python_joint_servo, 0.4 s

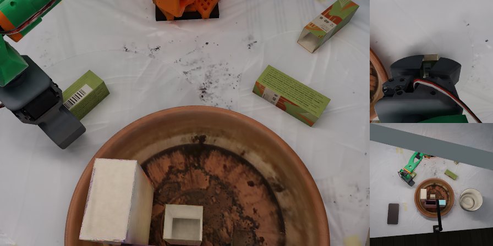R joints 40 41 -37 85 88, 191 -178 26, 1 0 -100, -71 -70 -1, 25. Camera 363 -8 359, -42 -1 -91, 4 100 -3
arm.servo_j([0.700, 0.718, -0.646, 1.484, 1.528])
arm.gripper.move(0.025)

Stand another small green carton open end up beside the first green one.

arm.servo_j([0.694, 0.640, -0.665, 1.543, 1.532])
arm.gripper.move(0.014)
